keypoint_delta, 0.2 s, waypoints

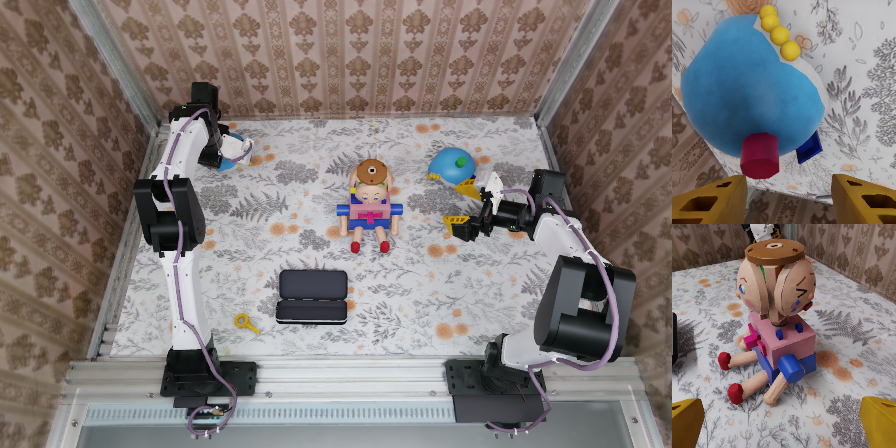R 236 777 483, -86 28 42, 44 2 90, 81. L -339 858 707, -16 91 38, -22 34 -91, 42. Camera 958, -2 87 49, 100 3 0

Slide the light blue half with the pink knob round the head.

R500497500500501500500497500 L499480500505496517503493507
